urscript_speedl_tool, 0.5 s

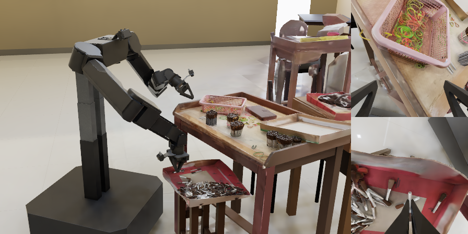R 10 869 1667, -1 100 0, -52 0 86, 2. L 85 630 2046, 72 63 -30, -5 -37 -93, 99. Camera 695, 0 34 94, 100 0 0

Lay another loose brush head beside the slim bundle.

speedl(in_tool([-0.002, 0.018, -0.051, 0.00, 0.00, 0.00]), a=5) # right
rq_move(255) # right
speedl(in_tool([0.000, 0.000, 0.000, 0.00, 0.00, 0.00]), a=5) # left
rq_move(3) # left
